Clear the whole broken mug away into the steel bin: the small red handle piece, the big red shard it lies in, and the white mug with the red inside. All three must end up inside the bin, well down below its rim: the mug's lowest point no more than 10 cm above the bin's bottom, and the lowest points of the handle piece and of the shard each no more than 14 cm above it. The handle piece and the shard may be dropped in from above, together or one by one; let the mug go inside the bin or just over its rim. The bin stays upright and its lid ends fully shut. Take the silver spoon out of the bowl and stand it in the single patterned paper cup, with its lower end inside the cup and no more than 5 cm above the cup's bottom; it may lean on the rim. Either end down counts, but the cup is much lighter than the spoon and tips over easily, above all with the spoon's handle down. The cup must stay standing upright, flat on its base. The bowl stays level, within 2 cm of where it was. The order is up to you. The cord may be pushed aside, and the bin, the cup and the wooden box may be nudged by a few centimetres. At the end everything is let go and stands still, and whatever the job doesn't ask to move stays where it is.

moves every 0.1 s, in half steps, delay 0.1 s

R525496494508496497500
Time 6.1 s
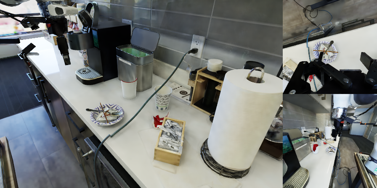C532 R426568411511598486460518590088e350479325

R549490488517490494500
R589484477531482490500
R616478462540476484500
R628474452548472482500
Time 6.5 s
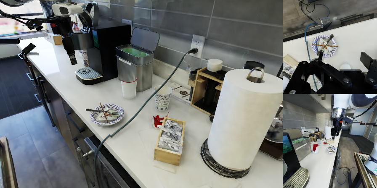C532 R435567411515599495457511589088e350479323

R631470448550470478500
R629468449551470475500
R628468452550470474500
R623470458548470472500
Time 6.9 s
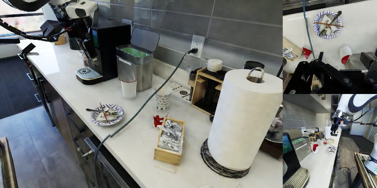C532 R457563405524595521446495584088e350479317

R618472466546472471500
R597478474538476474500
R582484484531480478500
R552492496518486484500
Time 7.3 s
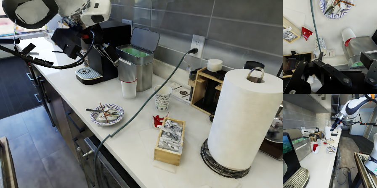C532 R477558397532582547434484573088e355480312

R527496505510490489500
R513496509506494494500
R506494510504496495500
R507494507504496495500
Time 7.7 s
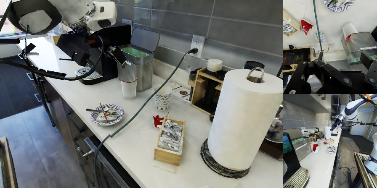C532 R479558397533580551431483571088e358480310

R508494505502496496500
R506496501
R506498501
R504498502
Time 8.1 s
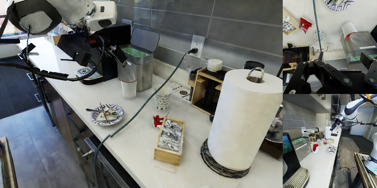C532 R480558398533579552430484570088e359480310

hold
hold
hold
hold
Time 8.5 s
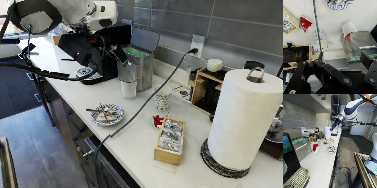C532 R480557398533579552430484569088e359480310

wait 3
R523516495495494503493
R548532493490486506493
R585558489481472512482
R614578490473464517487
R637590492470456519477
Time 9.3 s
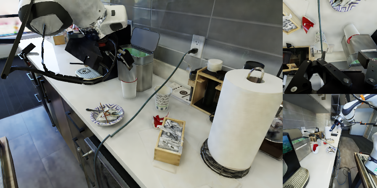C532 R486562396528581551425485564073e366480315

R649598496468454520487
R649600500471454521476
R646600503472454520485
R635600500477456519478
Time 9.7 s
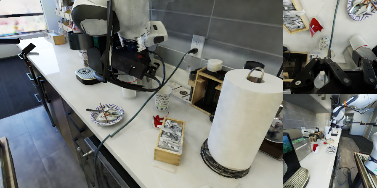C532 R504574394509589545414484548052e386483336

R624598495480458520485
R610594494483462522486
R598588495488466522494
R586584498489470521495
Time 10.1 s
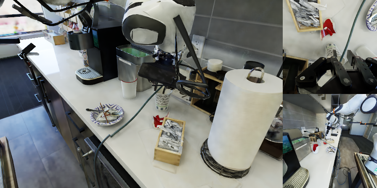C532 R521587394494593536407482531029e408499353

R579582498493472519500
R565586502495474518500
R554592504497478518500
R533592508499486513500
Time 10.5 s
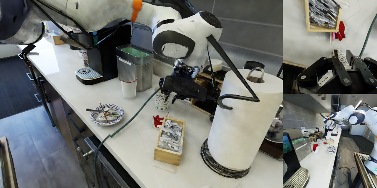C532 R530600395482593531405475518026e425518356

R515588509499492510500
R503556505500496507500
R500520500
R503494493
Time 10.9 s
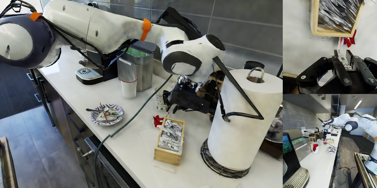C532 R533614398477593529405472513026e432532356

R503484489
R500486486503504505500
R497490483502504506500
R495492484502504506500
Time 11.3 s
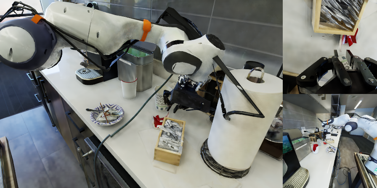C532 R534614399477593529404473512026e433533355

R495496489500504504500
R495496496
R494498502
R495498503
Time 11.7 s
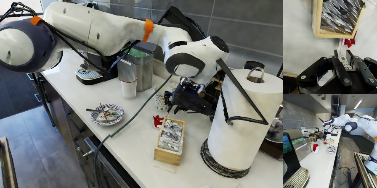C532 R534613397476592531405471512026e434533354

R497498502
R497498499
R498498497
R498498497
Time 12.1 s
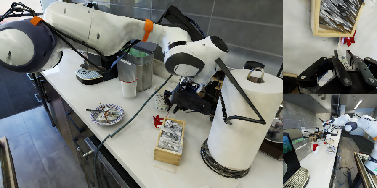C532 R533613397475592531405470513026e434533354

R498498497
R498500497
hold
hold
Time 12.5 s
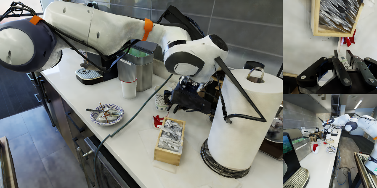C532 R533613397476592530405471513026e433533354

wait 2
R493522504
R486542511
R485554517
R489558521
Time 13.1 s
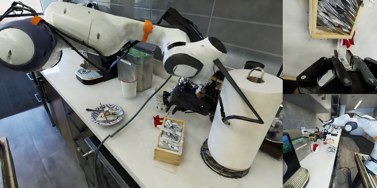C532 R531615397474592529406469514026e433533355

R496552519
R501544516
R506530510503498493500
R510520505503498493500
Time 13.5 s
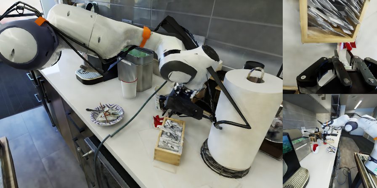C532 R529622400473592528406468514026e432533357

R514512503503498493500
R514510503503498493500
R514510503503498493473
R514508503503498493473
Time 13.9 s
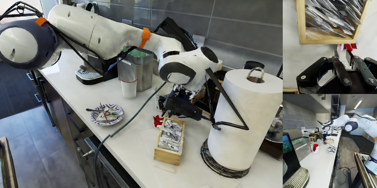C532 R528623400473592528406468515025e432533357

R511508503504498495476
R506506501503498498486
R500486504502498499493
R497466507502500499493
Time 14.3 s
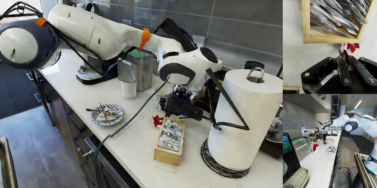C532 R530624400475593529405470514007e432533357

R493428511502500499493
R490396514
R488364507500506500493
R484346501499512503493
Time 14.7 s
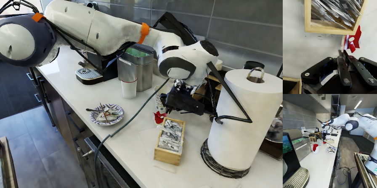C532 R531616402478593530405473512007e431530357

R473350505499526506493
R461360510497536507493
R441376530496554509493
R423386546496566509493
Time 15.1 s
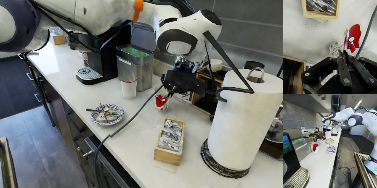C532 R530595404482593533406474522007e425519356

R407396570500582507493
R391400583502592506493
R377412594504594507493
R370420594506594506493
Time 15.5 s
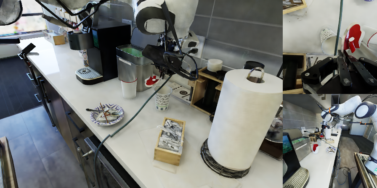C532 R522580418495592538421473555007e411504357

R369434597509588506493
R374442596509582506493
R384452597510574505493
R396458601512568504493
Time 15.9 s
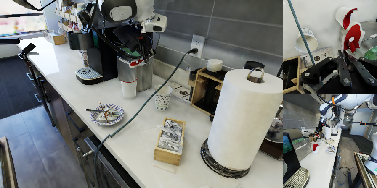C532 R503571438511591540449471581007e393491356

R413466609515562502493
R425470618517556501493
R445478630518552503493
R460484639521548503493
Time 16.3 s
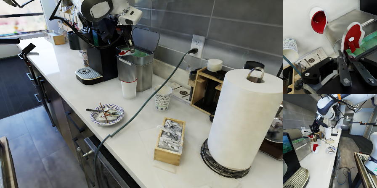C532 R488566458523588542472465589007e384488356

R484490647523546507493
R507496657527544509493
R529502647523538514493
R541508637521534518493
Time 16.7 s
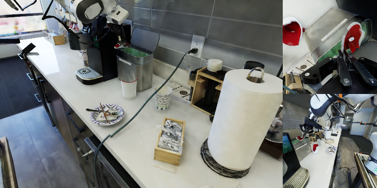C532 R479565479528584547489454588007e382491364

R546518603516526518493
R545526576511520517493
R538518545507514515493
R529506527503510512493
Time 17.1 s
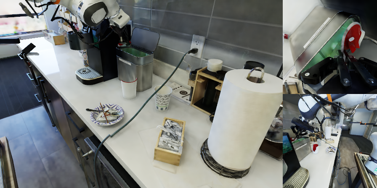C532 R482569492529582550499448586007e385498373

R521494518503508512493
R514490515505506511493
R512490511504506510493
R511492510502506511493
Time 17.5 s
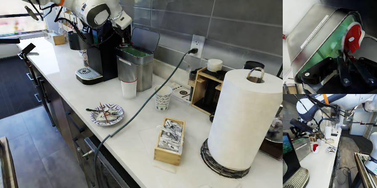C532 R483570494529582550501448585007e387501376

R511494510503506508493
R509492511503504505493
R505494508
R500498504
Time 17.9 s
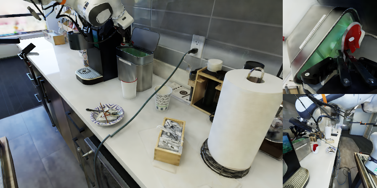C532 R485570494527582550505447585007e388502376

R498498501
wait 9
R499516498
R499534498
R499538498
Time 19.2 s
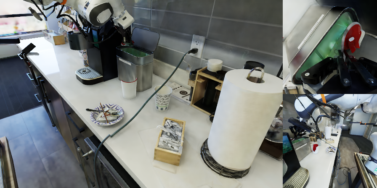C532 R485570495526582550506447585007e388502377

R503536498
R507524500501500497519
R510514501501500494519
R511506503501500494518
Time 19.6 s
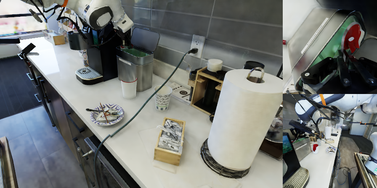C532 R483574495525584549507448585012e388503377

R511506503501500494509
R509486499503500493500
R507466496502500492500
R498460478499504487500
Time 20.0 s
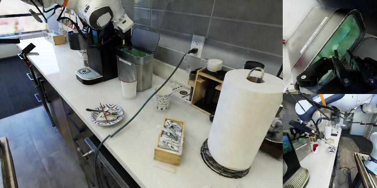C532 R484573495526583550507447585026e388502377

R489456457494510483500
R476472428483518480500
R464490405474524481500
R456514388466528484500
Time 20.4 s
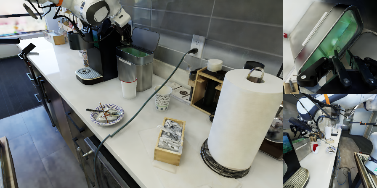C532 R484568491534583545507450586026e384499375

R452530379463532486500
R454548375459534488500
R457554376458536489500
R461558382456536487500
